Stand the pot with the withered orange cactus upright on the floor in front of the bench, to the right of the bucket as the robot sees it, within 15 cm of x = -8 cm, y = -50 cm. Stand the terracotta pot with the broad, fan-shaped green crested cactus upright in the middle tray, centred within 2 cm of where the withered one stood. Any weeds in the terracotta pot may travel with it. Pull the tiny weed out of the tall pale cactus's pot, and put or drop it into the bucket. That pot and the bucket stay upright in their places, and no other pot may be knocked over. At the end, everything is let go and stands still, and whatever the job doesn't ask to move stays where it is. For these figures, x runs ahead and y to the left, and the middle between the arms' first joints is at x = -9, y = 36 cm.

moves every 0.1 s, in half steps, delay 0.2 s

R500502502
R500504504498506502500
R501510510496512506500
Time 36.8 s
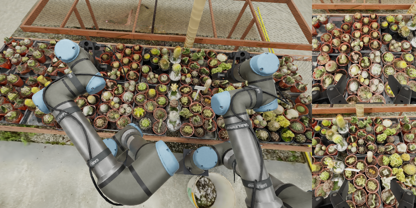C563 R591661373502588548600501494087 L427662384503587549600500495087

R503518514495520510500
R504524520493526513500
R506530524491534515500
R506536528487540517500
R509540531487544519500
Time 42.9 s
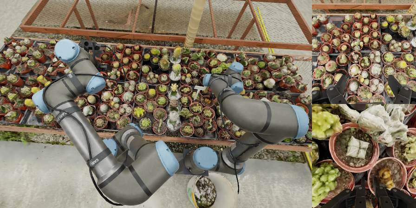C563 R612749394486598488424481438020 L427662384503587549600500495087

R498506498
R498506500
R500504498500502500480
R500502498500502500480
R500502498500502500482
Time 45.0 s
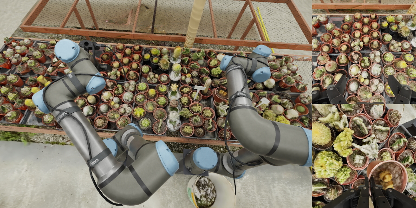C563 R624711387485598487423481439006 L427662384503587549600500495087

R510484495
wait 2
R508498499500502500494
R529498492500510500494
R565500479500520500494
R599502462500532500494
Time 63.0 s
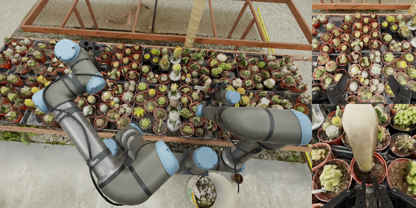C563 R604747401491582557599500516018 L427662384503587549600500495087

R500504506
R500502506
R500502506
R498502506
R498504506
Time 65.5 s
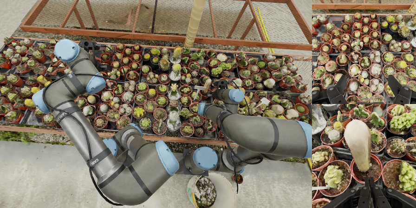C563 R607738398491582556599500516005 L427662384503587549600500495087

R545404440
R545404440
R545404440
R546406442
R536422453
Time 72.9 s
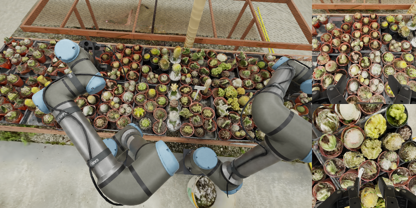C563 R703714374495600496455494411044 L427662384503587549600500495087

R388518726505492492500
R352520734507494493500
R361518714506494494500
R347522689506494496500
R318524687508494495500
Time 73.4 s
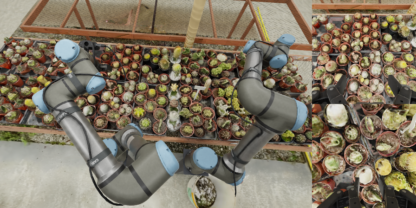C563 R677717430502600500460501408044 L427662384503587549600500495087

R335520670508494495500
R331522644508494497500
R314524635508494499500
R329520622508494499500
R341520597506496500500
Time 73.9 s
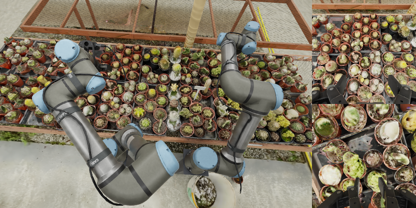C563 R642721465505600506464507407044 L427662384503587549600500495087

R340520585506496500500
R292526603508496499500
R329522574506496500500
R374516550
R422510528
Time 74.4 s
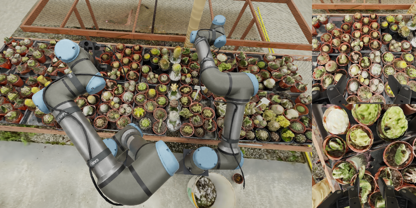C563 R601726489505599511468512406044 L427662384503587549600500495087

R467508511
R490504503
hold
hold
hold
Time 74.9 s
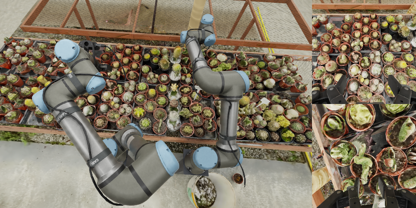C563 R588728494505599513468513406044 L427662384503587549600500495087

hold
R502512502
R502524504500498500500
R503532508
R504534506
R502524504
R502522504
R502522504
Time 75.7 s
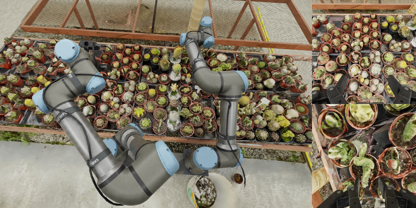C563 R588733495505599513469514406044 L427662384503587549600500495087

R502526504
R504522504
R502520504
R502520504
R502514504
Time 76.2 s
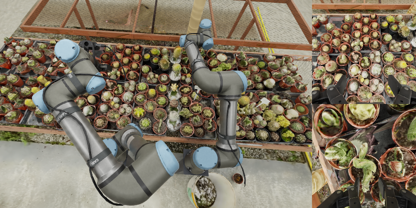C563 R588737496505599513469513406044 L427662384503587549600500495087

R502514502
R502514502
R502514502
R502512502
R502510502
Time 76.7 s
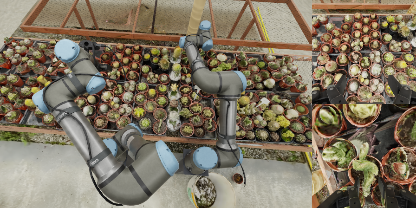C563 R588741497505599513469514406044 L427662384503587549600500495087

R502510502
R502510502
R502508500
R500508500
R500508500
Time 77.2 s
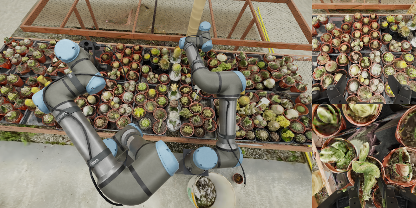C563 R589743497505599513469513406044 L427662384503587549600500495087

R500506502
R500506502
R500506502
R502504502
R502506502
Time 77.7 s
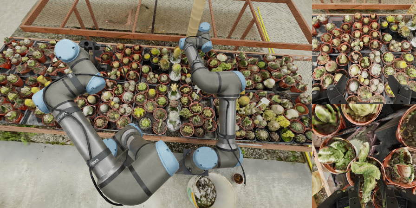C563 R589744497505599512469513406044 L427662384503587549600500495087

R502508500
R500508500
R500506500
R500506500
R502504500500498502460
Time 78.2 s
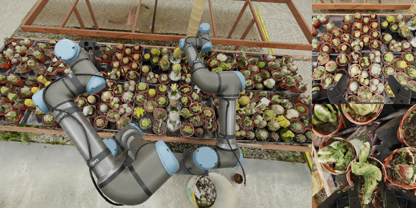C563 R589745498505599513469514406044 L427662384503587549600500495087

R502502500500498502460
R502500500500500500460
R500500500500500500475
R500502500500500500478
R500502500500498500478
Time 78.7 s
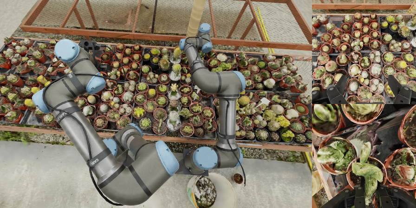C563 R589745498504599513470514406022 L427662384503587549600500495087

R500500500500500500478
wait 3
R500476498
R500452498
R500408494
R500376496
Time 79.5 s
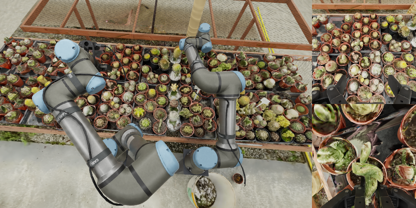C563 R589745498505599512470513406022 L427662384503587549600500495087

R502364476
R503368462
R507380435
R510390423
R513400411
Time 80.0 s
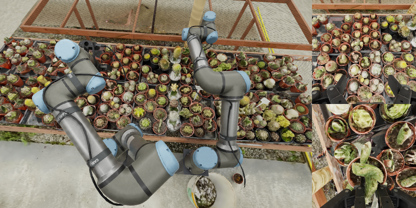C563 R589720492505599512470513406022 L427662384503587549600500495087

R513400409
R510418423
R507432439
R506462469
R503480486
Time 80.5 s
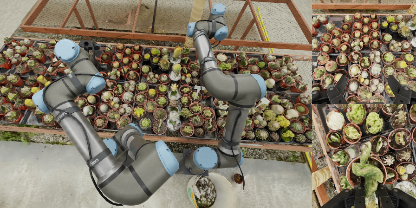C563 R592700474504599512470513406022 L427662384503587549600500495087

R502494498
R500496500
R500494500
R500492500
R500492500
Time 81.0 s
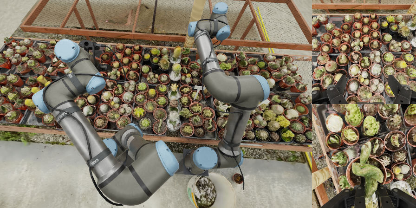C563 R592698471505599512470513406022 L427662384503587549600500495087

hold
hold
hold
R502496496
R506490479500492500490
R515480457498484500490
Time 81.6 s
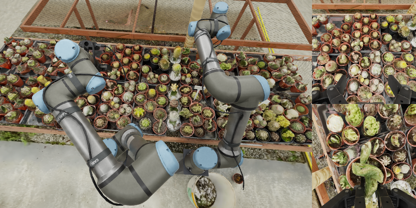C563 R592697471504599513470514406022 L427662384503587549600500495087

R521472432498474500490
R525464412498468500490
R527462389498462500490
R528460373498456500490
R529464359498452500490
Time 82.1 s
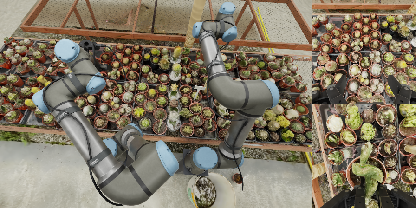C563 R596691459502599512486513402022 L427662384503587549600500495087

R526470347498448500490
R525478339498448500490
R521488336498448500490
R517496338500448500490
R512504345500450502490
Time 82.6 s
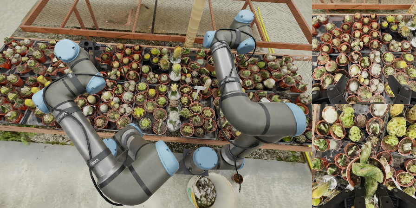C563 R602684426497599511523511403022 L427662384503587549600500495087

R506510353502452502490
R505518365502458502490
R501522384502462502490
R500520406502470502490
R498518430500476500490
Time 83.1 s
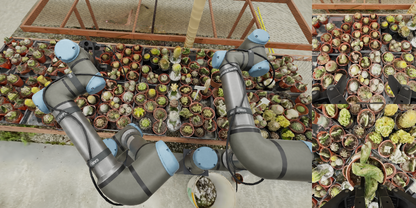C563 R604685393492599511557513419022 L427662384503587549600500495087

R500514456500486500490
R501508482500494500490
R500504494
hold
R500504500
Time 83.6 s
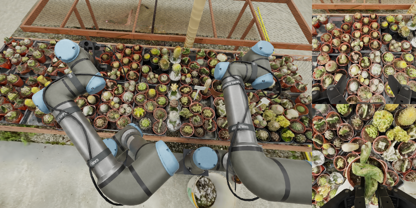C563 R604687381491599510567514427022 L427662384503587549600500495087

R500504500
R500504500
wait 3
R500518504
R499560514
R498614520
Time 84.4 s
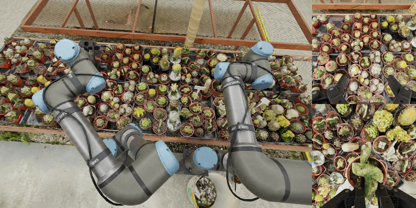C563 R604688381491599510567514427022 L427662384503587549600500495087

R495652518
R495662508
R494642498
R495598492
R498546494
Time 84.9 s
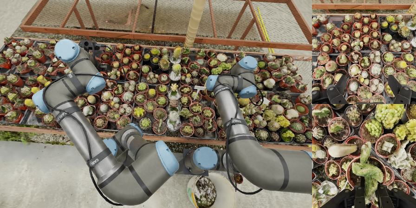C563 R603715384490599510567514427022 L427662384503587549600500495087

R500512498
hold
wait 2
R500512500
R500524502
R500534502
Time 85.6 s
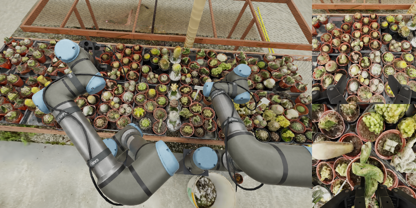C563 R602724383491599510567514427022 L427662384503587549600500495087

R500534502
R500534500
R500532500
R500532500
R500526500
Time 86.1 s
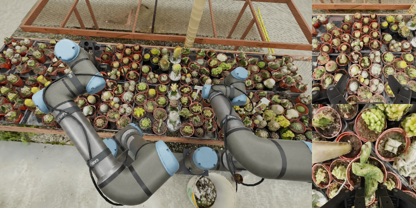C563 R602731383491599510567514427022 L427662384503587549600500495087

R500524500
R500520500
R500522500
R500520502
R500518502
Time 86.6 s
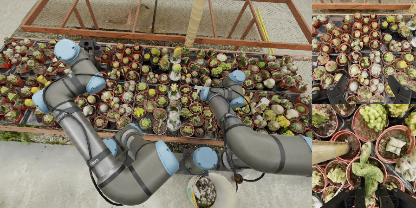C563 R602737383491599510567514427022 L427662384503587549600500495087

R500516500
R500514500
R500514500
R500512500
R500512500
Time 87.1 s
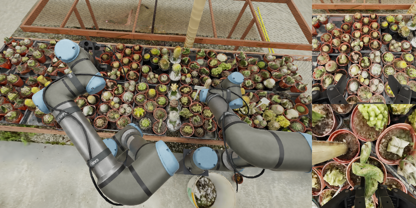C563 R602740383491599510567514427022 L427662384503587549600500495087

R500510500
R500508500
R500508500
R500508500
R500508500
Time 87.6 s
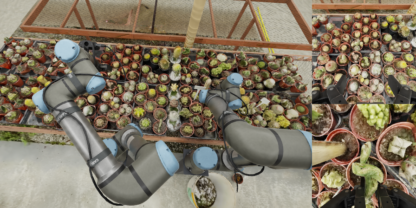C563 R603743383491599510567514427022 L427662384503587549600500495087

R500506500
R500506500
R500506500
R500506500
R500506500
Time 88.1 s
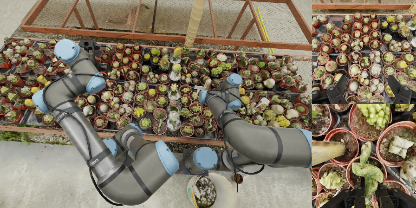C563 R603744384491599510567514427022 L427662384503587549600500495087

R500506500
R500506500
R500506500
R500506500
R500506498
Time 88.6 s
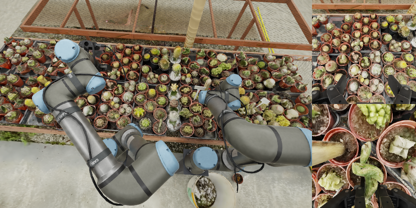C563 R603745384491599510567514427022 L427662384503587549600500495087

R500504496
R500504496
R500504496
R500504496
R500504496
R500504496
R500504496
R500504496
R500504496498500500520
R500504496498500500520
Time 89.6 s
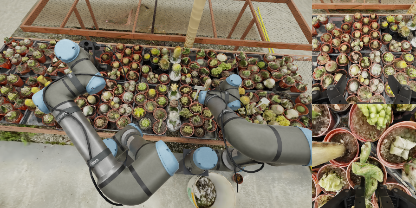C563 R603745384491599511567514427022 L427662384503587549600500495087

R500502496498500500520
R500500498500500500512
R502474496
R506448494
R509404489
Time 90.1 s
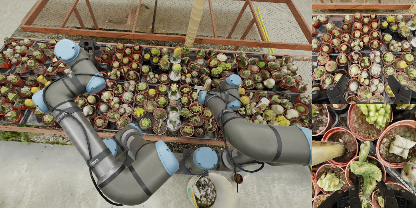C563 R603746384491599510567514427042 L427662384503587549600500495087

R513382487
R515366481
R516368477
R518370472
R518368472
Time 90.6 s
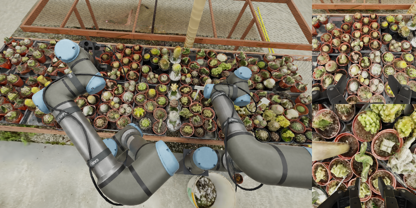C563 R605727381491599510567514427042 L427662384503587549600500495087

R514390475
R511410481
R505454490
R504478498
hold
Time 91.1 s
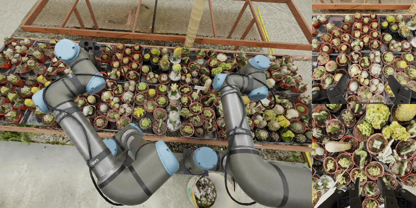C563 R608700375491599510567514427042 L427662384503587549600500495087

hold
hold
hold
hold
hold
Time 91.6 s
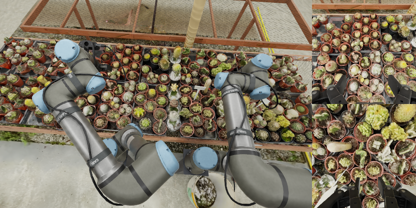C563 R608699374491599510567514427042 L427662384503587549600500495087

hold
hold
hold
hold
hold
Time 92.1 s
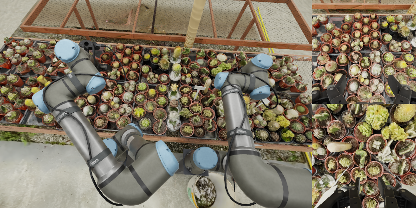C563 R608699374491599510567514427042 L427662384503587549600500495087

hold
hold
hold
hold
hold
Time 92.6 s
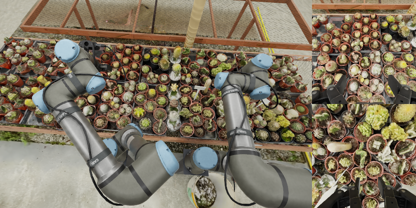C563 R608699374491599510567514427042 L427662384503587549600500495087

done
